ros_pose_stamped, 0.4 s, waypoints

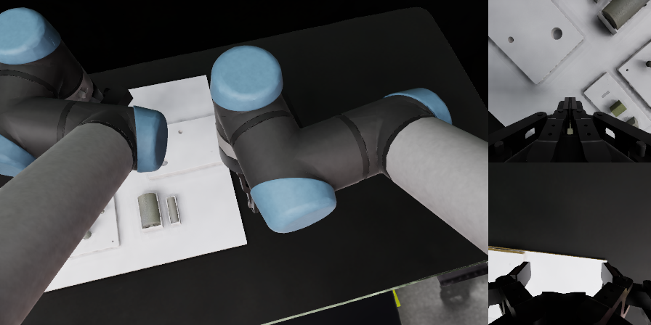R 402 -69 110, 0 0 -100, -100 -8 0, 85. L 562 151 78, 3 -7 -100, -71 70 -8, 1. Camera 149 4 760, 40 -11 -91, -26 -96 0
right_pose: {position: {x: 0.4018, y: -0.0685, z: 0.1098}, orientation: {x: 0.735, y: -0.678, z: 0.002, w: 0.000}}
right_gripper: {position: 0.0850}
left_pose: {position: {x: 0.5622, y: 0.1506, z: 0.0780}, orientation: {x: -0.387, y: 0.921, z: -0.041, w: 0.001}}
left_gripper: {position: 0.0012}

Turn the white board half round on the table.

right_pose: {position: {x: 0.4163, y: 0.0393, z: 0.0668}, orientation: {x: 0.718, y: -0.696, z: 0.001, w: 0.002}}
left_pose: {position: {x: 0.6729, y: 0.2117, z: 0.0768}, orientation: {x: -0.126, y: 0.990, z: -0.066, w: -0.002}}
left_gripper: {position: 0.0000}
